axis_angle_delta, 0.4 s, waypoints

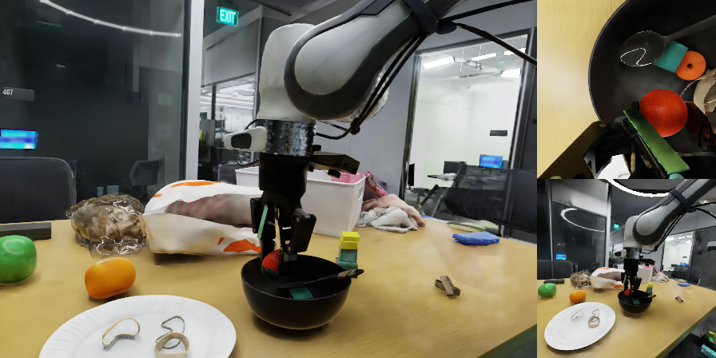R 400 68 83, 1 1 -100, -95 30 -1, 42. Camera 97 478 279, 62 -77 -13, -77 -63 6

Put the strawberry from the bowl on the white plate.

position: 7.3 11.9 3.2; rotation: -0.13 0.92 -0.36 0.9; gripper: 0.3
